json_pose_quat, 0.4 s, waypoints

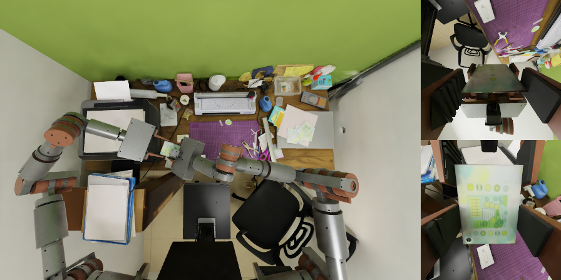R 471 118 297, 26 69 -68, 94 -34 1, 61. L 485 160 316, -27 -77 -58, 94 -33 1, 61. Camera 462 -37 897, 9 0 -100, 0 -100 0
{"right": {"position": [0.471, 0.118, 0.297], "rotation": [0.225, -0.749, -0.528, -0.330], "gripper": 0.061}, "left": {"position": [0.485, 0.160, 0.316], "rotation": [0.269, 0.726, 0.511, -0.373], "gripper": 0.061}}

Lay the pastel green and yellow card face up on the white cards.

{"right": {"rotation": [0.224, -0.750, -0.528, -0.330], "gripper": 0.057}, "left": {"position": [0.485, 0.159, 0.314], "rotation": [0.268, 0.725, 0.512, -0.375], "gripper": 0.060}}
